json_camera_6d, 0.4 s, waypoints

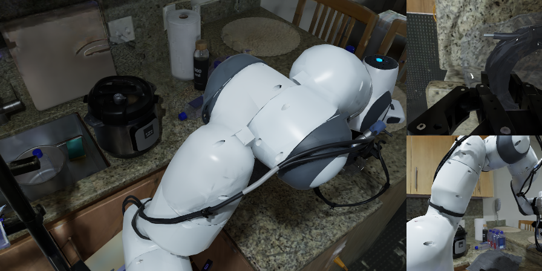R 443 57 999, 15 66 74, -60 -53 60, 26. Camera 1093, 0 -71 -70
{"arm": {"position": [0.443, 0.057, 0.999], "rotation": [-0.784, 0.534, -0.316, -0.602, -0.532, 0.595], "gripper": 0.026}}

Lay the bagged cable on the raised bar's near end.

{"arm": {"position": [0.564, 0.038, 1.021], "rotation": [-0.847, 0.467, -0.254, -0.515, -0.604, 0.608], "gripper": 0.000}}
